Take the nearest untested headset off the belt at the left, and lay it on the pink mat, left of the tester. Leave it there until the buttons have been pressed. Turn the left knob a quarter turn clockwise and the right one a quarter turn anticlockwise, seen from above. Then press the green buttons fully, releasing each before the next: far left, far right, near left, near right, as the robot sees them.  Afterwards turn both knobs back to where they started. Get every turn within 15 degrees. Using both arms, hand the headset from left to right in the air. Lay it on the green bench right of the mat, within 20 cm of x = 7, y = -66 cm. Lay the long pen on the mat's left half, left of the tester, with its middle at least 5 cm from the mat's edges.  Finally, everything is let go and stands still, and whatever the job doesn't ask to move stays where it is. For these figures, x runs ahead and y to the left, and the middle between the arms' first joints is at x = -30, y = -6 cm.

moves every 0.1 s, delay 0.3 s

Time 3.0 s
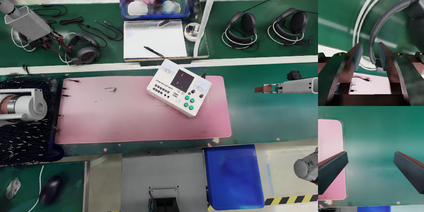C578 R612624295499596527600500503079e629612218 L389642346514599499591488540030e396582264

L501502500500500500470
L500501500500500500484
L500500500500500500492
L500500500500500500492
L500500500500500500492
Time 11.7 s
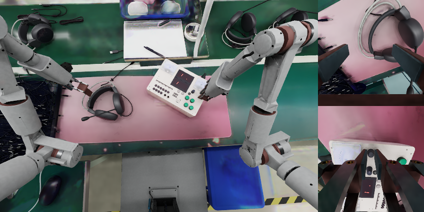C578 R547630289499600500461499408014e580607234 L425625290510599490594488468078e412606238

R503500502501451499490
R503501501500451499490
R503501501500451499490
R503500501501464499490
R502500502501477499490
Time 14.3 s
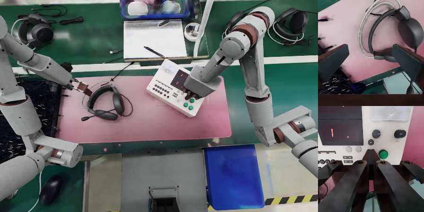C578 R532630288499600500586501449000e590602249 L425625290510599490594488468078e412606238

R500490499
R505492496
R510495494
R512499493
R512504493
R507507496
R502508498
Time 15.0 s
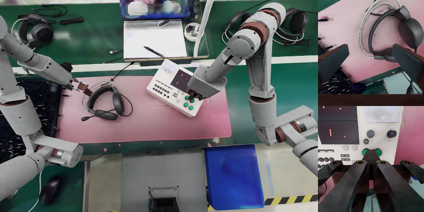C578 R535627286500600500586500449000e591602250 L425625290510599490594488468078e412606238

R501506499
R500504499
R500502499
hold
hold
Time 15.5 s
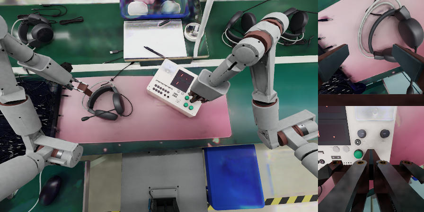C578 R538630284499600500586500449000e594603247 L425625290510599490594488468078e412606238

hold
R500496500
R499491499
R492491496
R486494492
R484500490
R484504490
R491506493
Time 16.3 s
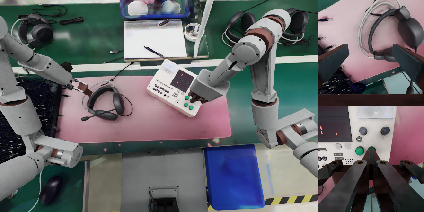C578 R536628283500600499586500449000e592603248 L425625290510599490594488468078e412606238

R497507497
R499506499
R500505499
R500503500
R500500500
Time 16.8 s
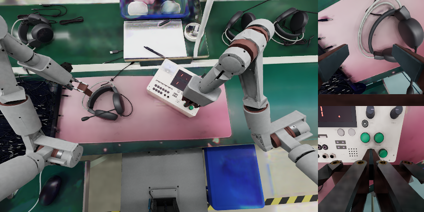C578 R531629280499600500586500449000e588604246 L425625290510599490594488468078e412606238

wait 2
R501496500
R501491499
R505491497
R510494494
R511500493
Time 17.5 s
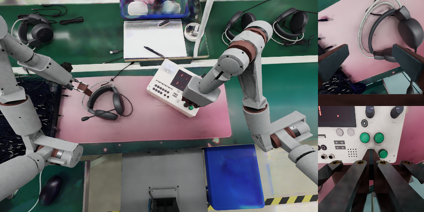C578 R531630280500600500586500449000e589604245 L425625290510599490594488468078e412606238

R511504493
R507506496
R502508499
R501507499
R501504499
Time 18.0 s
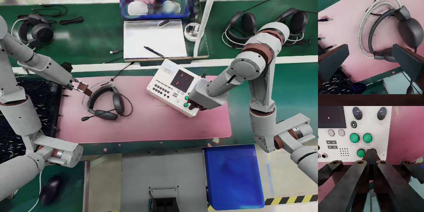C578 R536628277500600500586500449000e591605244 L425625290510599490594488468078e412606238

R500502499
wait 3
R502493501
R503485503
R510485511500500500514
R517487518500500500510
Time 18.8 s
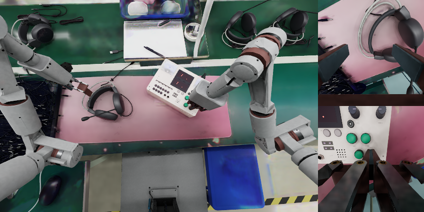C578 R536630277500600500586500449000e593606244 L425625290510599490594488468078e412606238

R522493523500500500520
R524499525500500500512
R518506518500500500512
R511512510500500500506
R506513504
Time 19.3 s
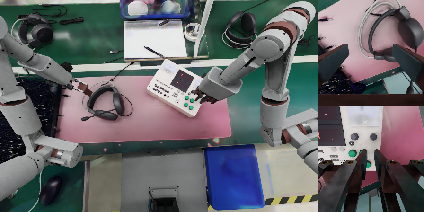C578 R544624285500600499586500450017e596603249 L425625290510599490594488468078e412606238

R502512500
R500507499500500500475
R500503499500500500475
R500501500500500500487
R501500500500500500488
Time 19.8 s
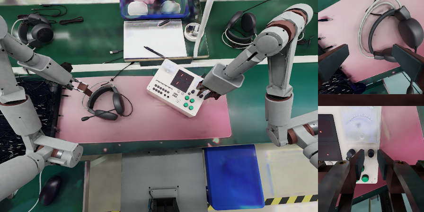C578 R548629289499600499586501449019e602603249 L425625290510599490594488468078e412606238

R500500499500500500488
R500500500500500499488
hold
R500500500500511500490
R500501500500522500490
R499501499500536500490
R499500499500547500490
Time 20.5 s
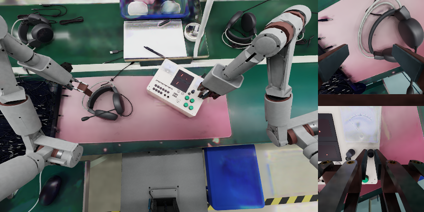C578 R548630289499600500584500446013e601604248 L425625290510599490594488468078e412606238

R498500498500548501490
R499500498500549501490
R499501498500549501490
R498501498499549501490
R498500498499536500490
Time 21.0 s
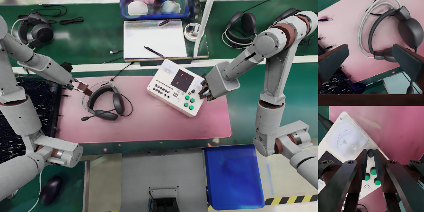C578 R548630289499600500519501402013e590606240 L425625290510599490594488468078e412606238

R498500498500523500490
R499500499500513500514
R499500499499504500514
R499501499500501501512
Re505501501
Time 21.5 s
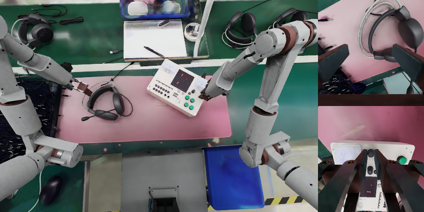C578 R548630290500600501452500412014e579607233 L425625290510599490594488468078e412606238

Re504500503
hold
hold
hold
hold
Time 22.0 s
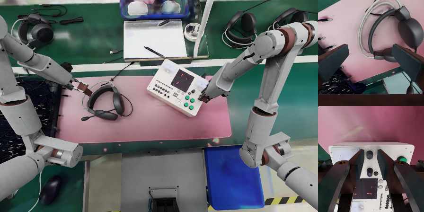C578 R548630289499600500450499414025e579607233 L425625290510599490594488468078e412606238

R496499503
R491498506
R486498510
R481499513e496492515
R484500510e500494514
R491501507
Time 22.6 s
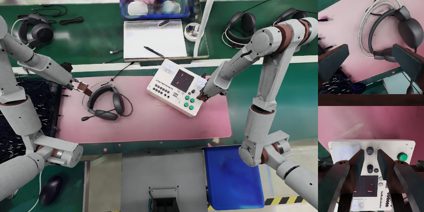C578 R546630291499600500450499414025e578607234 L425625290510599490594488468078e412606238

R495501504500499499474
R498501501500499500474
R499500500500500500487
R500500500500500500487e506499505
R500499500500500500487e506500505
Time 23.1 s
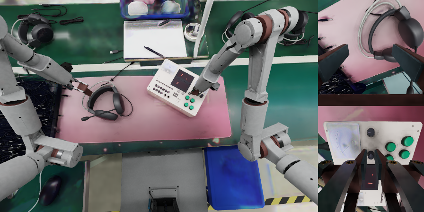C578 R540630294500600500450500413014e576604238 L425625290510599490594488468078e412606238

hold
hold
hold
R500500500500489500490
R500500500500478500490
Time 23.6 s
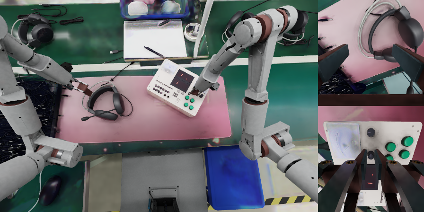C578 R540630294500600500450500413014e578604239 L425625290510599490594488468078e412606238

R501500501500464500490
R501500501500453500490
R502500501500452499490
R502500501500451499490
R502500501500451500490
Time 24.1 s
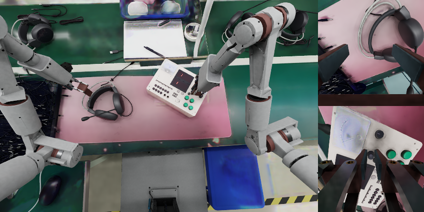C578 R539630294499600499493499400014e584603244 L425625290510599490594488468078e412606238

R503500501501452500490
R503500501501464499490
R503501501500476499490
R501500500500487500514
R501500500500497499514
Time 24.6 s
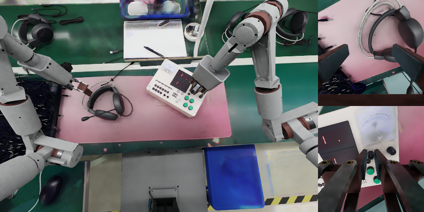C578 R539630295499600500576501436014e596600253 L425625290510599490594488468078e412606238

R501500500500499499511
hold
hold
hold
R500494500 L500503500500500500493
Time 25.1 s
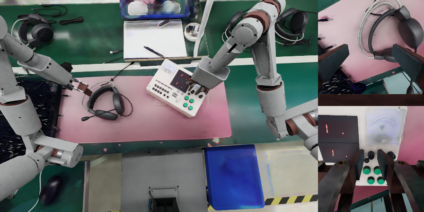C578 R539630295499600500587500450025e599598256 L425625290510599490594488468078e412606238

R500487500 L500506499500500500493
R499481500499502501505 L500511498499500500477
R497477500499503501505 L499514497499500500482
R493479501498505501514 L499515496500500500473
R490482501497507502512 L500516496500500500483
R490483500497507502518 L501519496500500500483e504507486
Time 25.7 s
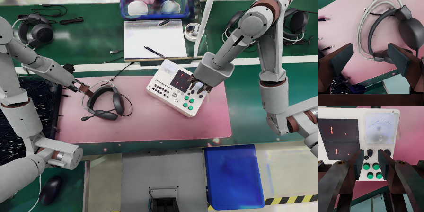C578 R539624295500600499586500449028e597596258 L426628290510599490594487468060e412607235

R491483500497507502512 L501521497500500500492e505507485
R490483500496507502518 L502524496
R490483500496507502512 L502527496
R490483500497507502518 L502520496
R490483500497507502512 L501513497
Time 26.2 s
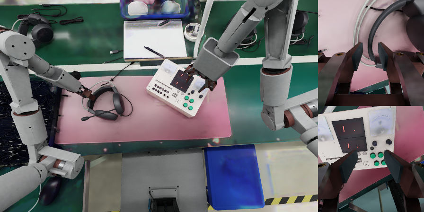C578 R534614294496600493578499438052e589592262 L426638289510599491594487468030e412611228

R492486500497506501513 L500507499499500500471
R495490500498504501507 L500503499500500500471
R497495500499502501505 L500501500500500500484e506501499
L500500500500501500492e506500500
L501500500500500500492
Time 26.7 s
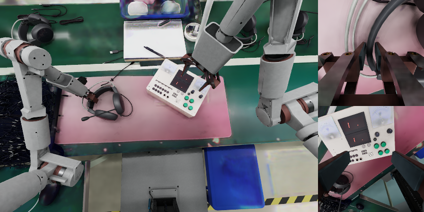C578 R530606294492599488570497429075e583588264 L427646287510599490594487469013e411613223

L500500500500500500492
hold
R497500500 L501492500
R493499500499502500500 L502484500
R483497499498505501500 L505470500
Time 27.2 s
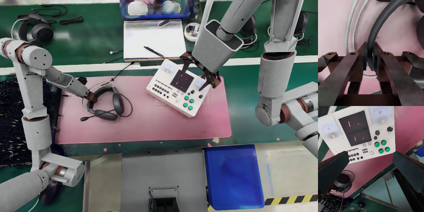C578 R529605294491599487569497428077e581587264 L427646287510599490594487468010e412613224

R475496499498506502500 L508458500
R469495499497507502500 L518462500
R465494499496508502500 L528468497
R464493499495508502500 L542478491
R464493498495509502500 L553487489
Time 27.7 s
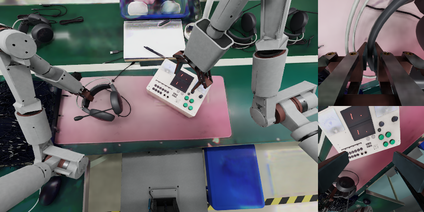C578 R521604294489598485563495423077e575585264 L429633286509599489594488469010e417610230

R464493499496509502500 L558490487
R464494499496508503500e484487502 L559491486
R468494498496507502500e489488504 L558492485
R474495499497506501500 L557492485e524495499
R482496500498504501500 L542494489e510496504
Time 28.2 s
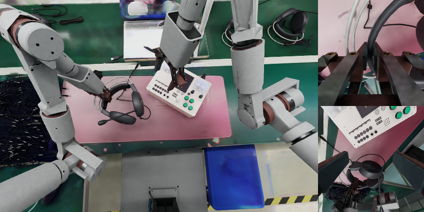C578 R502601293482596479549490413077e563579262 L454622282509599490594488469009e435607234

R489498499499502501500 L524496493
R494499500 L512498497
Re504499504 L504499500
Re505499504
hold
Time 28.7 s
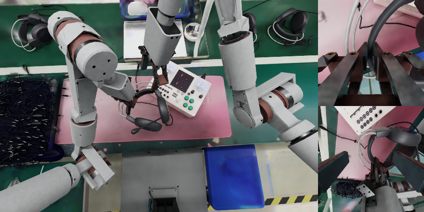C578 R491599293478595477542487410077e558575263 L476620277509599490594488469009e445605233

hold
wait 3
R500503499500501500493
R499506498500501501493
R498511497500501502478
R497515497501501502482
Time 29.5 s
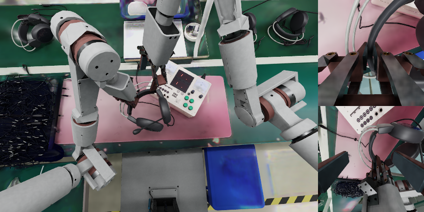C578 R491599292478595477541487410076e559575263 L476620276509599490594488468009e446605233

R497516496501501502473e512512497
R498516496501502502483e514512498
R498519497501502500483
R496521495500501500492
R494523494500500501495
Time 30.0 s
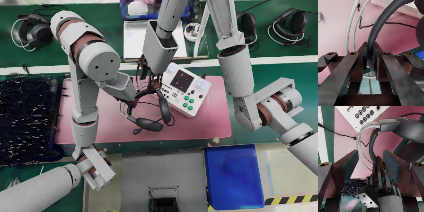C578 R489605291474594478539490409042e562580261 L476620276509599490594488468009e446605233

R493525494
R495519495e509506500
R497513496e511502505
R501507500500500499471
R501502500500500499471
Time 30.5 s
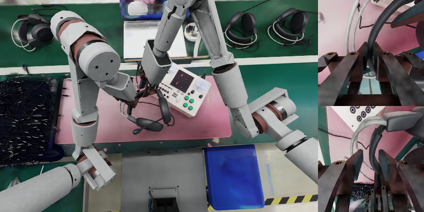C578 R486617288472594479538491408030e564586257 L476620276509599490594488468009e446605233

R500501500500500500484
R499500500500500500490
R500500500500500500490
R500500500500500500490
hold
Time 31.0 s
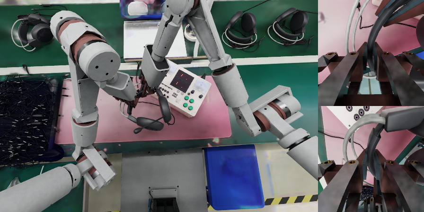C578 R486619288473594479538491408011e567587258 L476620277509599490594488469010e446605233

L500500500500501500521
L500500500500500500521
L499499500500499500516
Re507498506 L499497500e486499511
Re509498507 L498479503e492490523
R502501501 L493461507
R508500498 L491454517
R515499497 L487454526500499499500
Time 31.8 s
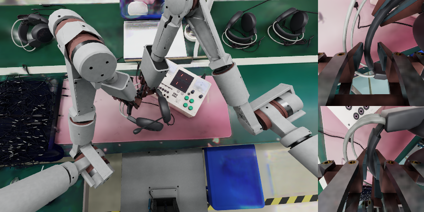C578 R486620288473594479538491408011e568587259 L476618276509599489594488468028e444604236

R533500495 L494472528501493499500e490478534
R547501492 L503489527502488499500e482488523
R555502492500499500490e544517498 L505500525502487499500
R559501491e546515496 L510505524501485499500
R561501492 L510506523501485499506e489497508
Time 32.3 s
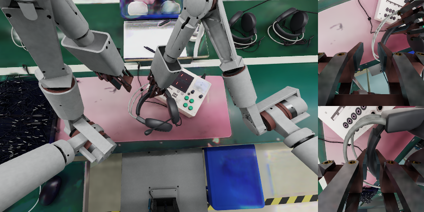C578 R496619287473594480538491408011e575590258 L473599287511599491596487474029e446593252

R560501491499500499490 L510506523501485498506e485498509
R560501492 L509507523501485499506
R559501494 L510506523501484499500
R559501495 L511506523501484499500e490496507
R561501496500499499490e538506487 L511506523502485499500e486496509
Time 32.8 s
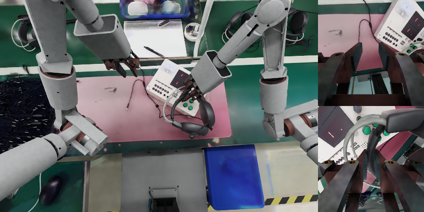C578 R528619283474594479539490408011e597599254 L477602300515599498599485502034e440591256

R561501497e536503487 L508506524502485499505
R559501499 L511506523501485499505
R559502502499500499490 L511506522501485499505e493495508
R559503504 L511506522501485498500e488494510
R559506507 L509507524501485499500
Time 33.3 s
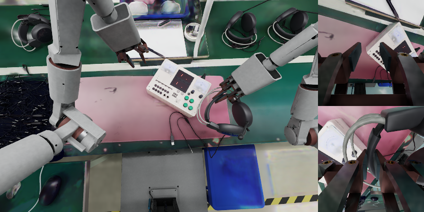C578 R561620282475594479540490409011e619602248 L483605314517598506593482531038e438589259

R558508509 L510507523501485499500
R557509512499500499490e534490490 L511506522501485499500e495493508
R556510515e531488492 L511506523501485499500e492491511
R555511516499500499490 L509506524502485499506
R556512517 L510506523502485499506
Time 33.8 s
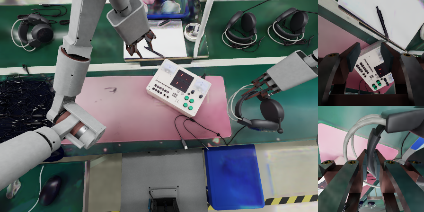C578 R593623287476595478540489409011e641598242 L490609327518598513579478557040e438586262

R555511517 L511506521501485499506e498490509
R555511517 L511506521501485498500e494488512
R549516515500500500490 L506509518501489499500
R542520512 L505512512500492500500
R527527506e504499496 L503515507500495500500e491498504
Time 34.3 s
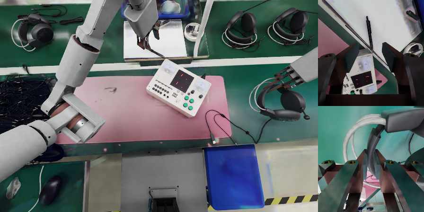C578 R623630297477595478541488409011e656592239 L496612340515597521558474577047e437582266

R513533502e498505494 L501518503e483500504
R502523500 L497515502
R500511499 L499512500
R499504501 L500506500
L500502499e493498503
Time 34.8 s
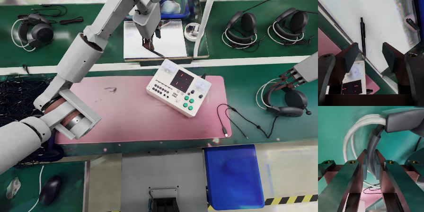C578 R640644302478595477540488409011e661590237 L497619345513596524549473583047e435580268

R498498501 Le493498503
R498498502
R499499502
hold
hold
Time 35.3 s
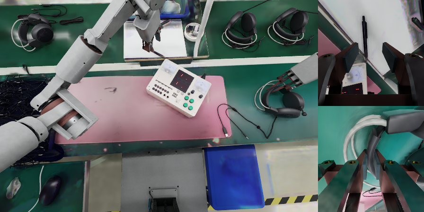C578 R640646301478595477541488409011e661590236 L497623344513596523549474583047e432581268

hold
hold
hold
hold
hold
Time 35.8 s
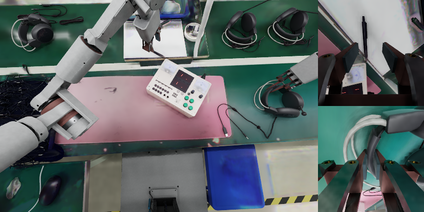C578 R639646302477595477541488410011e661590236 L497623344513596523549474583047e433581268

R500500500500499499519 L500503500497500502500
R500499500499500499519 L500505499494500504500
R500499500499500500516 L501509499489500506486
R500498501 L501513499485499509486e520456524
R504483504 L501512500488499507487e515459521
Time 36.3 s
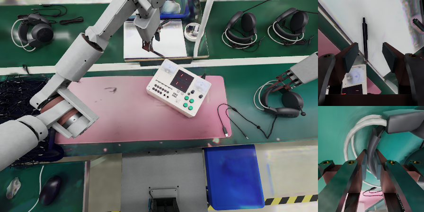C578 R639646302478595477541488410019e661590236 L497623345511597520549477584047e434578270

R508469507 L499509503492500505495
R511457512501500500528 L500509502497500503500
R512449513501500500528 L500511500
R510457512500500500539 L500509499e492497504
R507467510500500500525 L500505499e491493506
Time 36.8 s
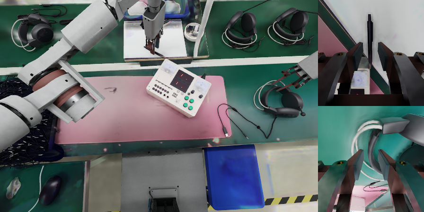C578 R641637304478595476541487410033e662587240 L497630344500600500550500587030e442563278

R504483505500500499514 L497502502500501500471
R501496502 L499501501500500500471
R500499500 L500501500500500500485
L500500500500500500492
L500500500500500500492
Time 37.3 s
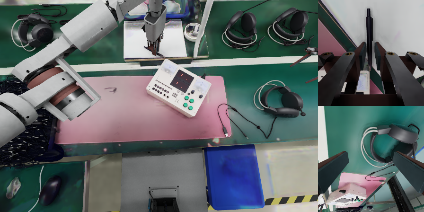C578 R645620309478595477541488410077e664579248 L498633344500600500551500586013e441561279

L500500500500500500492
hold
L499491498
L498481497
L490476491500502500492
L482474483500504500492
L472487473501508500492e458520497
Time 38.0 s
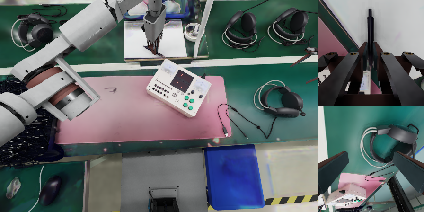C578 R645620309478595477541488410077e664579248 L497631343499600499550501586009e439562279

L463501463500511500492e449531490
L457506459500511500492
L459506459500511500492
L459508459500512500492
L460509459500512500492e462530473
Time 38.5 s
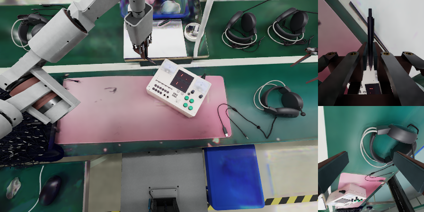C578 R645620309478595477541488410077e664579248 L484623329500600500561500579009e422571276

L465518460500511500492e468532468
L472527460500511500492
L474534462499511500492
L477538464499511500492
L486535478500506501492e488523468
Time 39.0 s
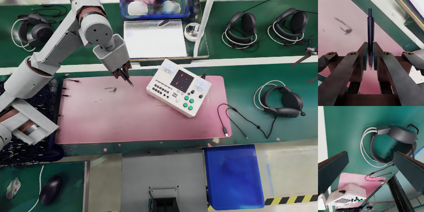C578 R645620309478595477541488410077e664579248 L464629307500600500578500563009e401586262

L495532491e503522474
L501520495
L499510497
L500504500
Le504504497
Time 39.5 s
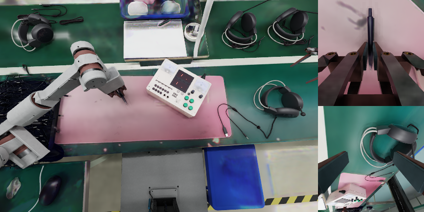C578 R645620309478595477541488410077e664579248 L457647294499600500585501553009e391597248

Le504503497
hold
hold
hold
L500500500500501500531
